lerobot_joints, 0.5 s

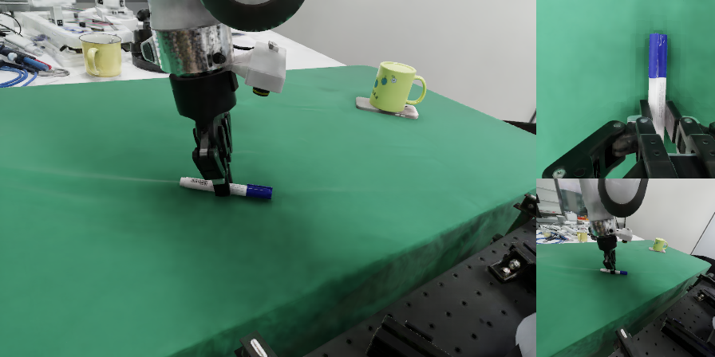R joints -22 31 39 -134 -43 139 -1, 422 136 18, -14 -19 -97, -80 60 0, 14. Camera 38 359 315, 67 -52 -53, -55 -83 12
{"j1.pos": -22.1, "j2.pos": 30.8, "j3.pos": 39.1, "j4.pos": -134.0, "j5.pos": -43.2, "j6.pos": 139.1, "j7.pos": -0.8, "grip.pos": 17}

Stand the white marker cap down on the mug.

{"j1.pos": -49.7, "j2.pos": 9.6, "j3.pos": 53.1, "j4.pos": -148.8, "j5.pos": -24.7, "j6.pos": 155.6, "j7.pos": -23.4, "grip.pos": 0}
